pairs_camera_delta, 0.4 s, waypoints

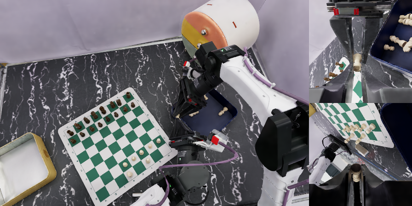R 78 30 669, -65 52 55, 76 37 54, 16. L 83 62 640, 11 -88 46, 75 37 54, 12. Camera 754, 0 -40 -92

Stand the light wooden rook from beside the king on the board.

R: position x=-1 y=+1 z=+0 rotation rx=-0.3 ry=-0.1 rz=+0.2 grip=+17 | L: position x=+0 y=+2 z=-1 rotation rx=-0.1 ry=+0.1 rz=+0.1 grip=-12
